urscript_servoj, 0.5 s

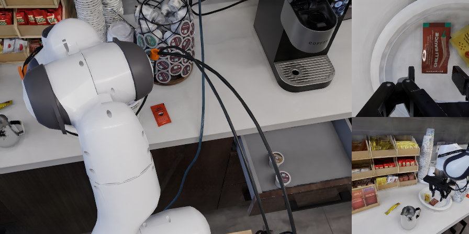R joints 13 30 3 -114 -4 144 91, 574 173 30, -3 -1 -100, 95 31 -3, 56. Camera -212 -27 1107, 55 -8 -83, -14 -99 0
servoj([0.2310, 0.5311, 0.0578, -1.9975, -0.0699, 2.5121, 1.5811])
rq_move(93)

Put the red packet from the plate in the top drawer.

servoj([0.2299, 0.5420, 0.0571, -2.0021, -0.0710, 2.5506, 1.5806])
rq_move(97)
